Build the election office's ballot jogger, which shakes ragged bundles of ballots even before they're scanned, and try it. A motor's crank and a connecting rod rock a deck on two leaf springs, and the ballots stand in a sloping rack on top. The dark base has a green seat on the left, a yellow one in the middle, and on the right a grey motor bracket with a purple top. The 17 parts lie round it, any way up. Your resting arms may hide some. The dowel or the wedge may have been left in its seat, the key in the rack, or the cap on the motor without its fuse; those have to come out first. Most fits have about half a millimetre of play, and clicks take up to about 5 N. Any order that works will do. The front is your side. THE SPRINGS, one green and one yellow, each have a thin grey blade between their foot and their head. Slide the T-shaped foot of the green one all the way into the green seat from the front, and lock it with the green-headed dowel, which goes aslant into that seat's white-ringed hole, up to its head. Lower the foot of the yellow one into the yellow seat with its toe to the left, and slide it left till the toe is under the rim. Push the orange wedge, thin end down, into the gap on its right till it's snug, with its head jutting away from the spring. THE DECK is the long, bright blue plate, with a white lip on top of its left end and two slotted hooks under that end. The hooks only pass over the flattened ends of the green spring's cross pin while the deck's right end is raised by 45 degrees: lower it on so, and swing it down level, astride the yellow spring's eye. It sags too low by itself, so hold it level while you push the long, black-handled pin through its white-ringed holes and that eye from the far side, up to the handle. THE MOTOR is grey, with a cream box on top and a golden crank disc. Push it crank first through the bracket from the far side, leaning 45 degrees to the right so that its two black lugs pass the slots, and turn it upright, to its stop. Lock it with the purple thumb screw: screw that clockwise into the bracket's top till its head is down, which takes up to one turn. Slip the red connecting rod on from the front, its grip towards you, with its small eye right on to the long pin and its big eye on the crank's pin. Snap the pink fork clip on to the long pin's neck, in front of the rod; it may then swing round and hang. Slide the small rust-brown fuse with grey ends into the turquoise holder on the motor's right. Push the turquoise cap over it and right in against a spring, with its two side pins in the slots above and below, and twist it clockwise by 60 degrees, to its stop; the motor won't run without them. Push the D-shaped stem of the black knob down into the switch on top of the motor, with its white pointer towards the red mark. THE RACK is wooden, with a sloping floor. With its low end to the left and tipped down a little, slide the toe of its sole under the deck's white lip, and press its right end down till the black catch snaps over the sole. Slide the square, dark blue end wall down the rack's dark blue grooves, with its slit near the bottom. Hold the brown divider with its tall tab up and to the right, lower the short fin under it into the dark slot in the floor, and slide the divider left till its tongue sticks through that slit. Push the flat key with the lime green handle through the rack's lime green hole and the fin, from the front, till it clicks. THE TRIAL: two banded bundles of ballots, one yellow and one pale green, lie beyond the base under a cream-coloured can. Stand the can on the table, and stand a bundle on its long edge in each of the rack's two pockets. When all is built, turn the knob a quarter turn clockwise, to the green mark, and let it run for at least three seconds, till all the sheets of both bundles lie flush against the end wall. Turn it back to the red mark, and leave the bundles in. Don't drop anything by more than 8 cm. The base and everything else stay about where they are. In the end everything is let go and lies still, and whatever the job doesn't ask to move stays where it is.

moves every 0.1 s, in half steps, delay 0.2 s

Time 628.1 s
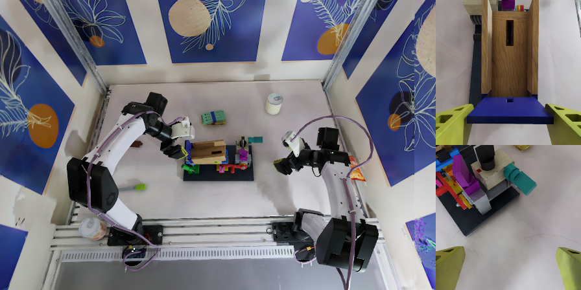C560 R554703354446570548566500575084 L468693359559581498500497400065

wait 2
L500504500
L501506503
L501512503
L502516505499500502490
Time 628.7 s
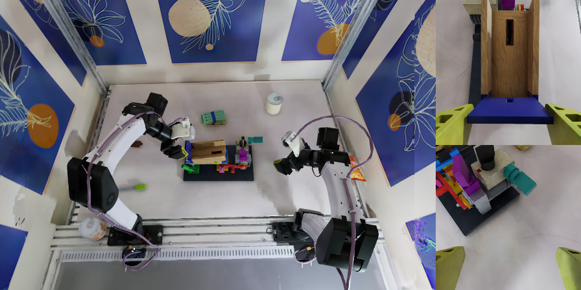C560 R554703354446570548566500575084 L468693359559581498500497400065

L503520504
L505522504
L503518504
L503518504
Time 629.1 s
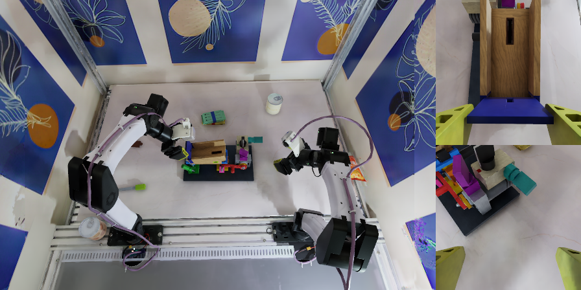C560 R554703354446570548566500575084 L468695359559581498500497400065

L503518504
L502518501496498503490
L500516500
L500512500
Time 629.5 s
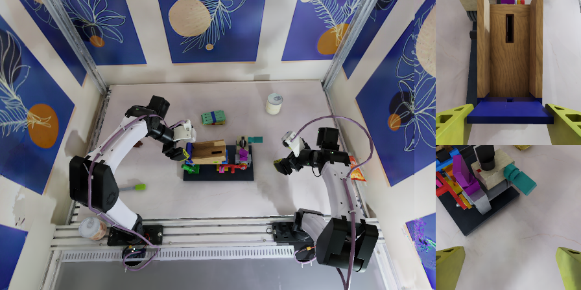C560 R554703354446570548566500575084 L469697359559581497500497400065

L500510500
L498508499
L498508499
L498508499
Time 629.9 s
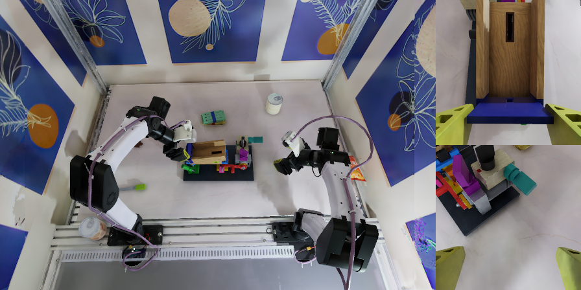C560 R554703354446570548566500575084 L469698359559581497500497400065

L498508499
L498506499
L498506499
L498504499
L498504499
L498504499
hold
L498504499
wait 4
L499502502
L500504504501500498490
L499506502
L500510500500500500490
L496512498
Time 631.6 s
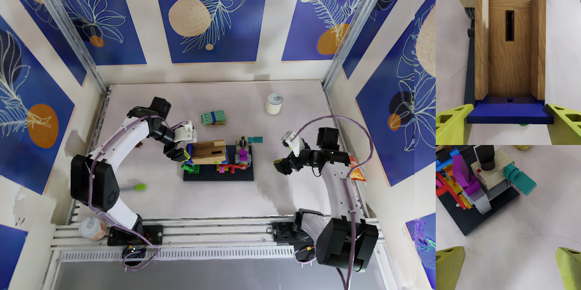C560 R554703354446570548566500575084 L469699359559581497500496400065

L495514496498500504490
L494514495
L495514496
L497510496499500502490
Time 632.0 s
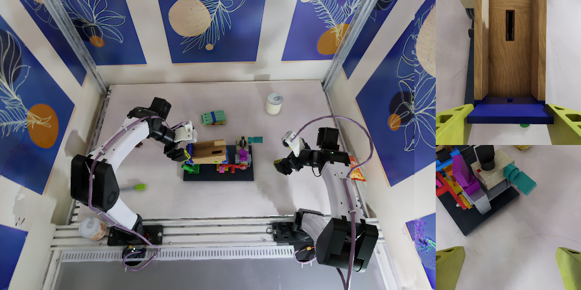C560 R554703354446570548566500575084 L469699359559580497500496400065

L498508499
L498506499500500500490
L497504501
hold
hold
L498504499
L498504499
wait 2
L497504501
L497504501
L498504499
hold
L497504501
L497504501
hold
L499502497500500500526
L499502497500500500526
L495500496497500501523
L498486499
L493470497500504496500
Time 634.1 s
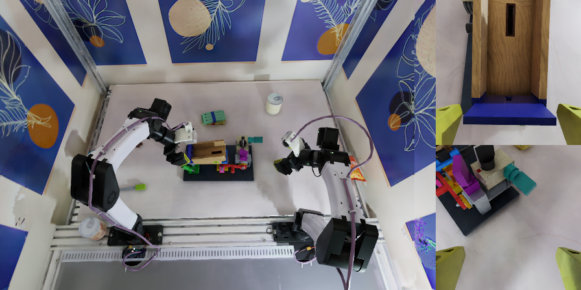C560 R554703354446570548566500575084 L468701359557582497502494400090

L486458493500506496500
L477442493501506494500
L471426501506506492500
L473426509511506492500
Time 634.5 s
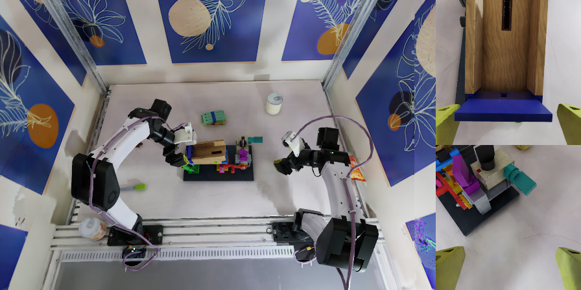C560 R554703354446570548566500575084 L467701358556583494503491400090

L481432511513506491500
L493446506511506490500
L499456502510508489500
L502460501510508489500
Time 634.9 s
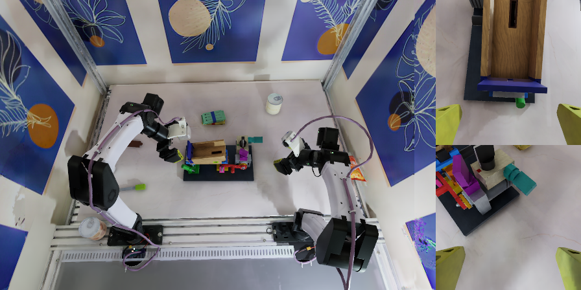C560 R554703354446570548566500575084 L463695360556583496504492400090

L504460502511508490500
L505460504511506490500
L505460504511506490500
L505464503510506489500
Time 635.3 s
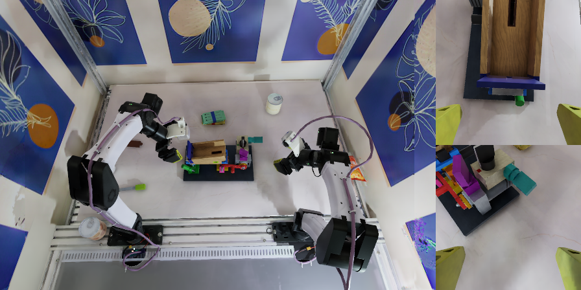C560 R554703354446570548566500575084 L462695359556583495504492400090

L505472498506504492500
L504480495503504493500
L504486495
L502490496
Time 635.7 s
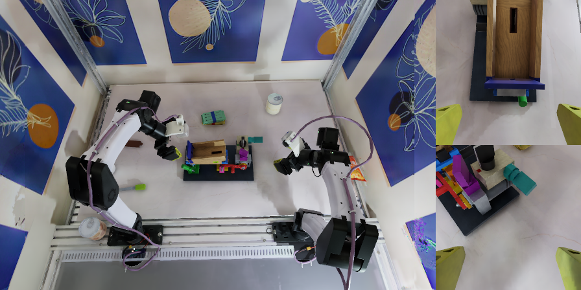C560 R554703354446570548566500575084 L462692360558581497501495400090

L500494500
hold
hold
hold
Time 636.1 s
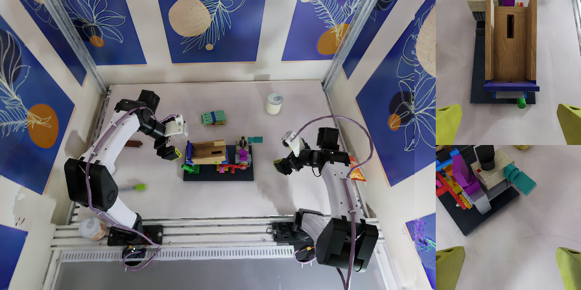C560 R554703354446570548566500575084 L463690360560580497500496400090

hold
L481512511504500511477
L463522518508500521477
L448528526510500531488
L437536530508500535500
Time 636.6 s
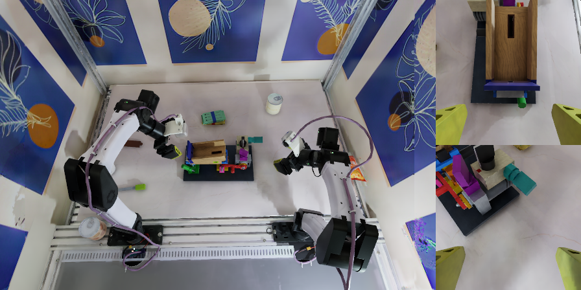C560 R554703354446570548566500575084 L462690360559581498500497400074

L434540533507502537500
L431548534503502539500
L424556539502502543500
L416558542500500547500
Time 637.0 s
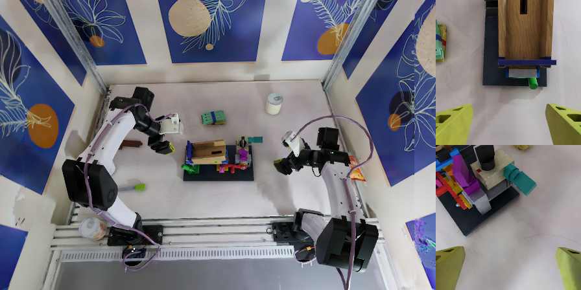C560 R554703354446570548566500575084 L455691364549587504501504400068

L410556546502500547500
L407556547501500549500
L405554546498502550500
L407554547498502550500
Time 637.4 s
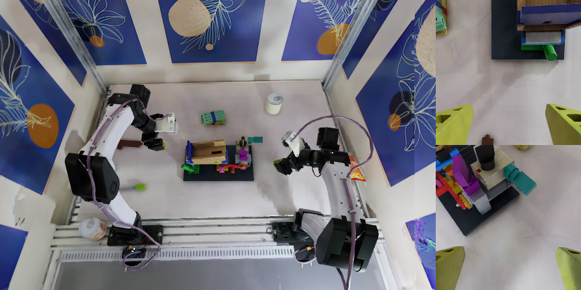C560 R554703354446570548566500575084 L444696371534594507501507400068

L405554546496500551500
L404556543495500553500
L415550539495500548500
L419554535495502553500
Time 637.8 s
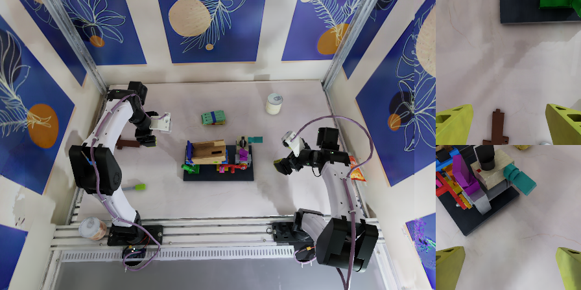C560 R554703354446570548566500575084 L433701378515598509499509400068

L423556536496502560500
L421560540498504565500
L419560545499504568500
L425558546500506569500
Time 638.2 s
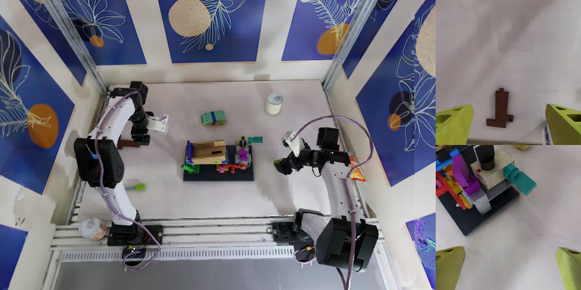C560 R554703354446570548566500575084 L422706381495600506498506400068

L428556543500508569500
L435560540501508563500
L442560532499508553500
L455556521497506543500
